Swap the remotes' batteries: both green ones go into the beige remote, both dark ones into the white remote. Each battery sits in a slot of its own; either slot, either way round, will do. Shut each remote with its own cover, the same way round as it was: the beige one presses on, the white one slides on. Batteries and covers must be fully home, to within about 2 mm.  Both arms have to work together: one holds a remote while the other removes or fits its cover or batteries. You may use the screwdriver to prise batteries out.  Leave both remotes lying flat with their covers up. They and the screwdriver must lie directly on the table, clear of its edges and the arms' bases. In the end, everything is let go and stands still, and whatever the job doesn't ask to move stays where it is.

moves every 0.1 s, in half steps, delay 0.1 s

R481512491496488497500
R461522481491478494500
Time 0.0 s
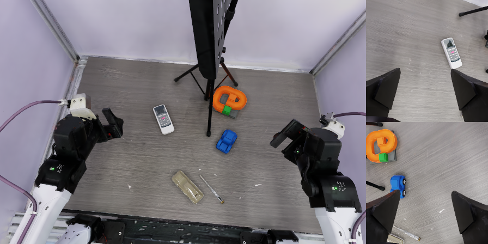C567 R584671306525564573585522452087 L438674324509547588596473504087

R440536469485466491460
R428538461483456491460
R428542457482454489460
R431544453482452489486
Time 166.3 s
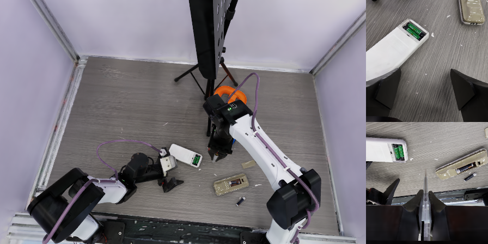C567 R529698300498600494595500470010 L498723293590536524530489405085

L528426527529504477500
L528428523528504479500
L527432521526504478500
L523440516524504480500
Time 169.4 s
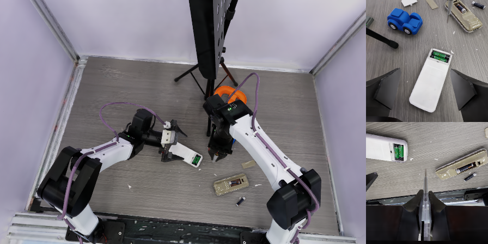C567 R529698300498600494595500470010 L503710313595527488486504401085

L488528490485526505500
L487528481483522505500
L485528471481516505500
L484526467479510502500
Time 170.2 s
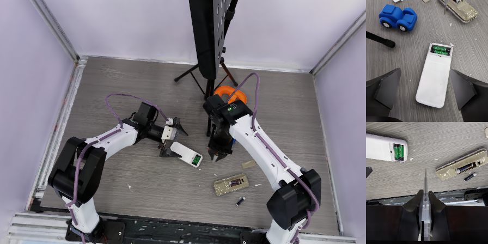C567 R529698300498600494595500470010 L503712315592531476474504404085

L493514482484502499500
L495512485488502500500
L496510489492502501500
L499504494
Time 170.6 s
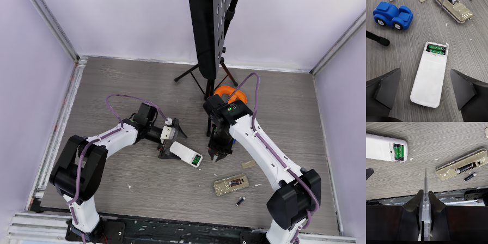C567 R529698300498600494595500470010 L502714313592529474473498404085

hold
hold
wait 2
L495514503
L493526505502498500500
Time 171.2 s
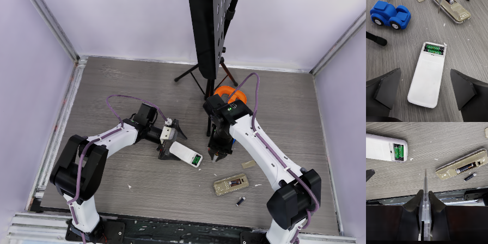C567 R529698300498600494595500470010 L502714312592528473473497404085

L491528505
L493528503
L499522506
L503520507
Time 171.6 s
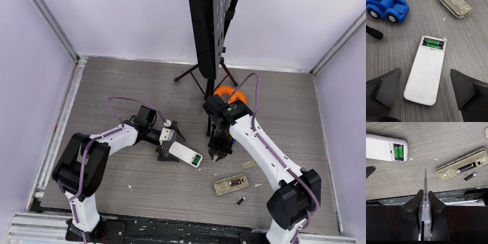C567 R529698300498600494595500470010 L500718312592529473473495404085

L503520507
L501516504
L501516506
L501516506
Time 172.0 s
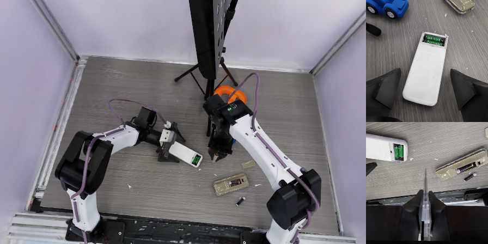C567 R529698300498600494595500470010 L500721312592529473473495404085

L501516506
L501510504
L501504504
L501500506
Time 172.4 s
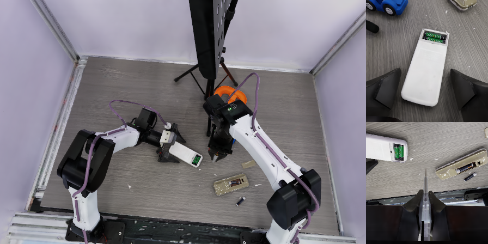C567 R529698300498600494595500470010 L500723312592529473473496404085

L501500504
L501500504502498500460
L501500504502498500460
L501500504502498500460
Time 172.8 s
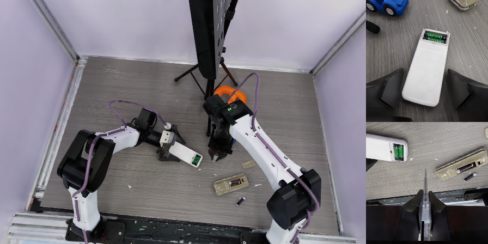C567 R529698300498600494595500470010 L500723312592528473473497404066

L501500504502498500460
L500500502500500502460
L500500502500500502460
hold
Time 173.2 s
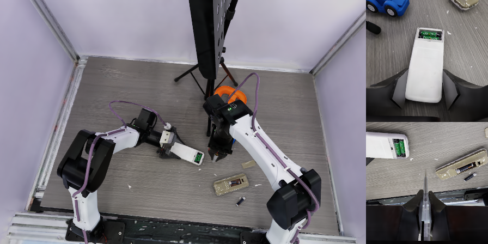C567 R529698300498600494595500470010 L501723312592528474473498404056

hold
hold
hold
hold
hold
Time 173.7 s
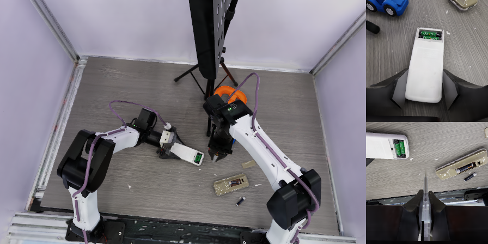C567 R529698300498600494595500470010 L500723312592528473473496404056

L501500504
L501500504
hold
hold
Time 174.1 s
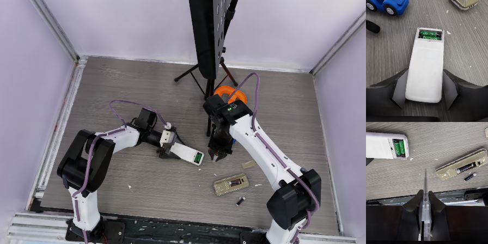C567 R529698300498600494595500470010 L500723312592529473473496404056

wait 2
L500490500
L500480500
L500470498
L500462498
L500462498
L502464500
L506464487505486497490
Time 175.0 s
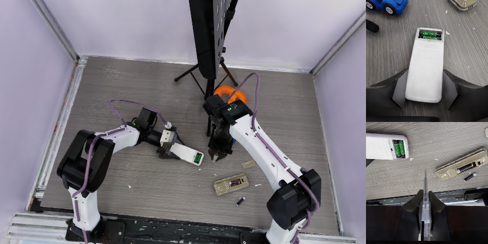C567 R529698300498600494595500470010 L500723312592529473473494404056

L508464475505472497490
L511466463507460495490
L519462473509452494490
L525464484511448494490
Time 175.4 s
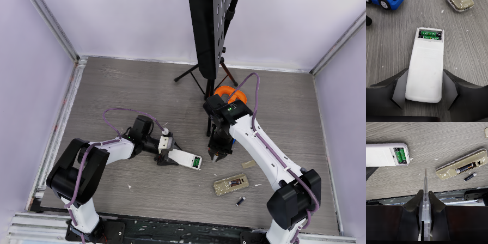C567 R529698300498600494595500470010 L498723305594531483485492402056

L522466492511444494490
L518466493511440494490
L516470493510438492490
L512474492510438492490
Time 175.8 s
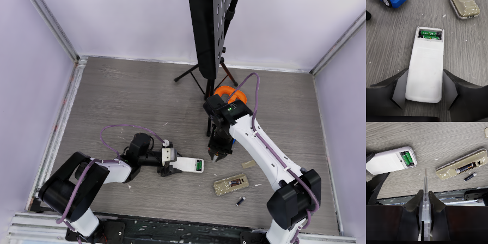C567 R529698300498600494595500470010 L500723299594533504506495400056

L507478493508438491490
L503476507508452491490
L497476516505464493490
L496476524505476493490
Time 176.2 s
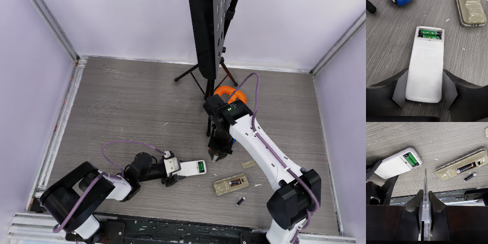C567 R529698300498600494595500470010 L502723295592533523526497403056

L495476517505482493490
R481506495 L498476512505488493490
R461514489500502500491 L499476508505490493490
R463514489 L501476504505494493490
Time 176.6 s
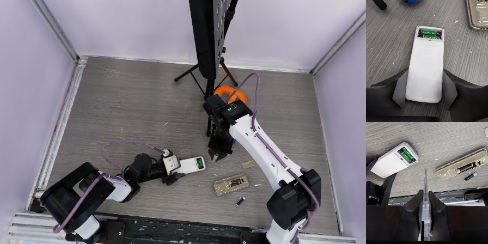C567 R529698300498600494595500469010 L501723297589533530533497406056

R457522490 L504480503505498493490
R463528493498504500491 L506486501505500495490
R464532496498506500491 L506494499
R470532497 L504500499
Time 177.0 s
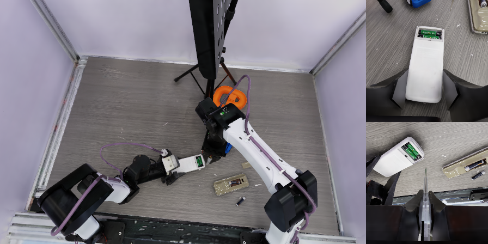C567 R523699298497600495595501469010 L501722298589531533536497407056

R474538497496504499491 L503504496
R480540500496504499491 L503508496500504502490
R482542499494504499491 L501512496
R482538499494502499491 L501514496
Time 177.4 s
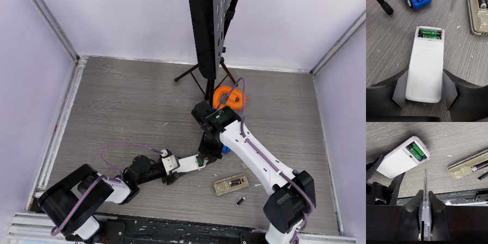C567 R521701298497600496595502467010 L501721298589530534536498407056

R484532499494500499491 L501518494
R488530500494500497491 L501522494499504506490
R490528498494500497491 L499526494497504508490
R490528498492500497491 L499530494497504508490
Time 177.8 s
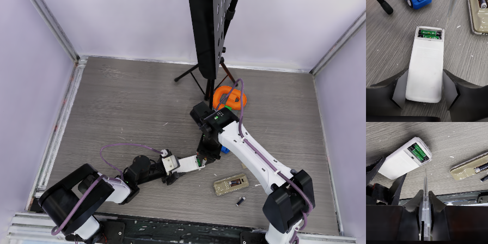C567 R520702298496600497594502467010 L501721298589530534536498407056

R492526499492500497491 L499528494497504508490
R492524499494500497491 L499528496499504508490
R494512499 L501520496499504506490
R496498501 L501518496499504504490
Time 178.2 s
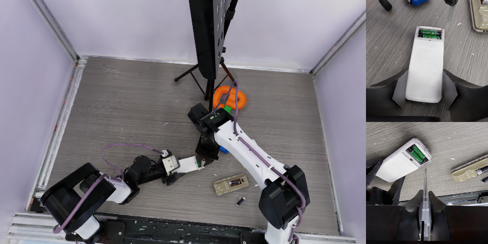C567 R519706298499600493594499467010 L501723298589532534536498407056

R498494500 L501518496499504504490
R500494500 L501518494499504504490
R500494500 L501514496
R500496500 L501512496
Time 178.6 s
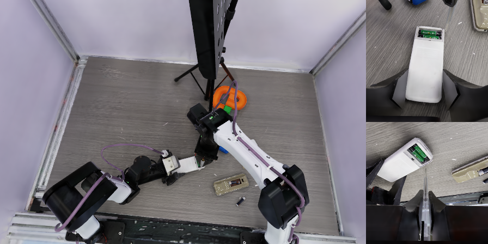C567 R519706298499600494594499467010 L501723298589531534536498407056

R500496500 L499512494497504506490
R500496500 L499512494497502506490
R500496500 L499512494495502505490
R500496500 L497512493495502505490
